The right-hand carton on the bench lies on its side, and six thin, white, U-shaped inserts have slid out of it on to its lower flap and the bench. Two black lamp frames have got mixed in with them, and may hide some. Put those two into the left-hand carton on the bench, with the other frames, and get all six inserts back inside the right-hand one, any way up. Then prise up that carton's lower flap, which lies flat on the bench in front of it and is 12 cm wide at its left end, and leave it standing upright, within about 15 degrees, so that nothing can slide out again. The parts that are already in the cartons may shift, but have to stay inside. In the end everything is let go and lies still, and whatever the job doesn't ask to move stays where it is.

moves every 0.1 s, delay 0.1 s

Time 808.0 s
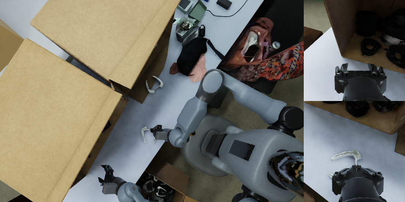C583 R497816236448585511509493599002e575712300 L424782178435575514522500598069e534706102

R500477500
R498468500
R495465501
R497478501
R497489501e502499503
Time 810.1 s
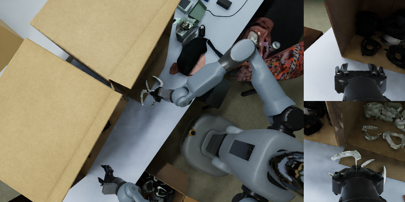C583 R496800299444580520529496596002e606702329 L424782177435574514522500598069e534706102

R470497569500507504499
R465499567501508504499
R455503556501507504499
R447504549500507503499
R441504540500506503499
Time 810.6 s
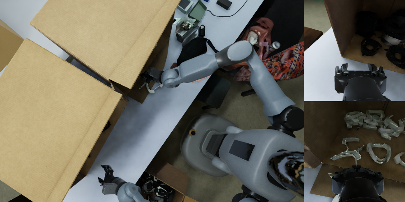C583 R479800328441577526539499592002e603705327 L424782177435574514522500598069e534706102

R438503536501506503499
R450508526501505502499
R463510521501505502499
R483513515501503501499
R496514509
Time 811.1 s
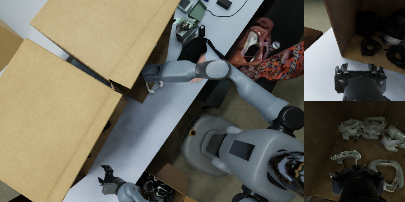C583 R454805339440574530545500589002e583714310 L424782177435574514522500598069e534706102

R501509506500501500531
R500504501500500500531
R499501499500500500524
R500501499500500500507
hold
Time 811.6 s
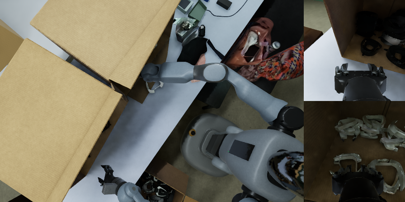C583 R454807341441574531546500589031e582716308 L424782177435574514522500598069e534706102

hold
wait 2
R506489497
R512479494
R516460489500500501508
R519450484499500501508
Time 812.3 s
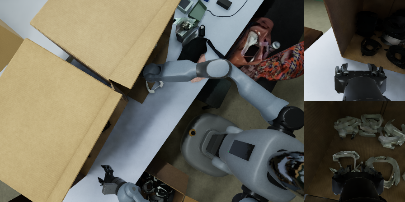C583 R460802340442575532547499588033e588712315 L424782177435574514522500598069e534706102

R536467477496503498506
R551486473494506495500
R559499469493507493500
R558498470494507493500
R558500472494507494500
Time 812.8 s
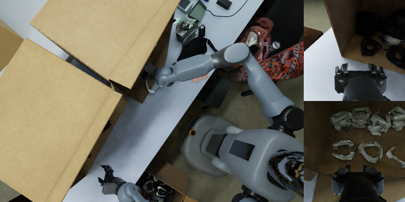C583 R483797331453582532557502582039e602704326 L424782177435574514522500598069e534706102

R558503473494508494500
R558506474494508494500
R555507474494507494500
R544507480495506495500
R533506484496504497500
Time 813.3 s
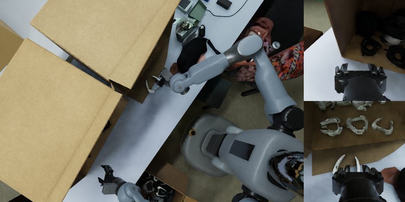C583 R515801319469591528570502571039e615703333 L424782177435574514522500598069e534706102

R517503491
R506502497
hold
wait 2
R496513504
R492525508
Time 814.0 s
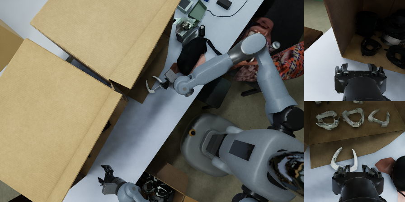C583 R519803317470591527571503570039e618703334 L424782177435574514522500598069e534706102

R493530510
R493527509
R494520507
R496515505
R497507503501500500461
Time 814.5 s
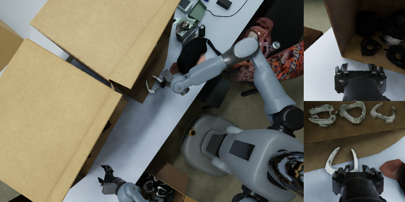C583 R515814320470591527572503570039e614708333 L424782177435574514522500598069e534706102

R499503501501500500461e495497498
R500501500500500500472e497495499
R499499501500500500487
R499499501500500500487
R499498501500500500487
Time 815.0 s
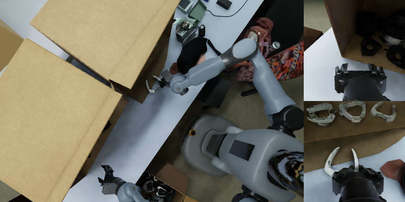C583 R515816321470591527572503570014e613708332 L424782177435574514522500598069e534706102

R499487501
R499476501
R496467502
R495465500
R496477500
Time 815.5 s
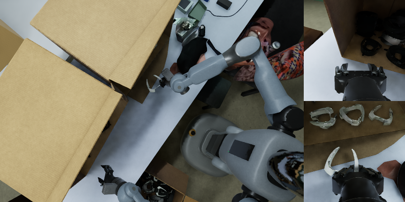C583 R516809321471592527572502569014e614705333 L424782177435574514522500598069e534706102

R496489501
R499496501
R499496501
R498496501
R498496501
R498497501
R499498501
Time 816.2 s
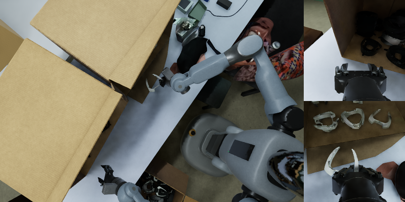C583 R515805321470592527572503570014e615703333 L424781177435574514522500598069e534706102

hold
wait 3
R497494515501499500490
R495489529502499499490
R491482551504501500490
R489479561504500500490
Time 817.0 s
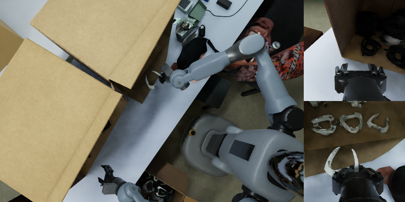C583 R514801330471591529570500571014e616701334 L424781177435574514522500598069e534706102

R489479569504501500490
R488480570505501500490
R489484570505501499490
R488487569505501499490
R488492571505501500490
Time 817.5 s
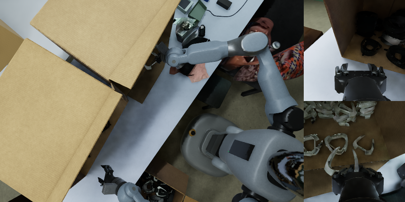C583 R509793360472589535569494572014e616698333 L424781177435574514522500598069e534706102

R489496572505501500490
R493509570504501499490
R495521566504501498490
R500531548503502498490e466519481
R503536530502502498490e472520482
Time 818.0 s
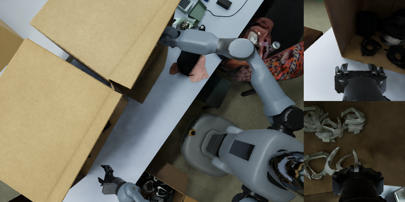C583 R502795392471587540568489572014e605702328 L424781177435574514522500598069e534706102

R504530515
R504523506
R503513502500501500527
R502509499500500500527
R502507498500500500522
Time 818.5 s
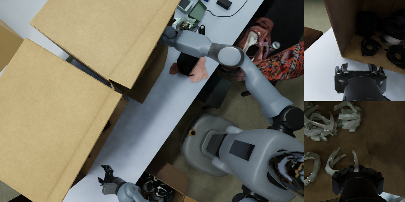C583 R502803398473586542569487571025e597708323 L424781177435574514522500598069e534706102

R502507498499500499507e497498498
R502506498e496498497
hold
hold
hold
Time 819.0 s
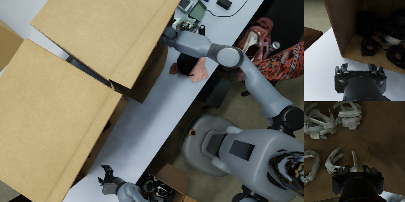C583 R503805397473587542569487571039e597708323 L424781177435574514522500598069e534706102

hold
hold
hold
hold
hold
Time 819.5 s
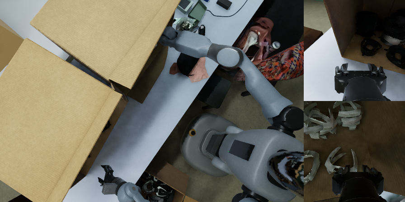C583 R503805397474587542569487571039e597707323 L424781177435574514522500598069e534706102

hold
R502488496
R505476491
R506465480501496500500
R505463468501492498500
R497479448503482494500e515461505
R491496435505473492500e503465497
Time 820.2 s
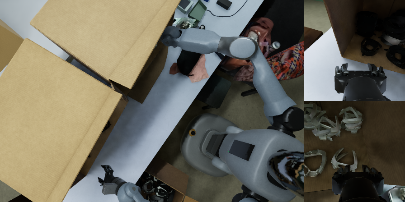C583 R505790387471586542561483578040e605693328 L424781177435574514522500598069e534706102

R491508428506470490500
R493507430506470490500
R491507429505470490500
R492508431505471490500e480473480
R492510431506471490500e474472473
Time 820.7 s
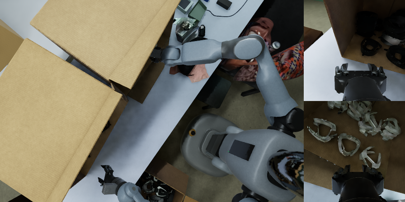C583 R500793356466587535515468594040e604682324 L424781177435574514522500598069e534706102

R493509434507471490500
R494512435506471490500
R493513434506471490500
R492514434506471491500e469487462
R492515434506471491500e468489459
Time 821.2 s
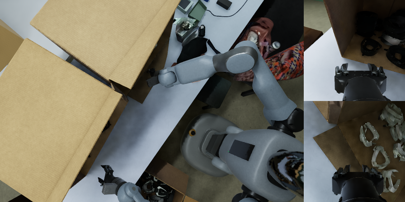C583 R494798322464590526461460583040e591673311 L424781177435574514522500598069e534706102

R493516438507472490500
R492518438507472491500
R492520451505478493500
R496524465503485493500e484519486
R497527487500493495500e490527500
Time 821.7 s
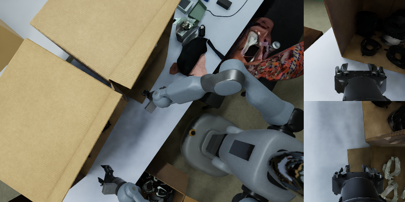C583 R489805293467592520423462551040e577671293 L424781177435574514522500598069e534706102

R497528497498498496500
R499519503
R500509500e499510503
R502505499e501506505
R504506499
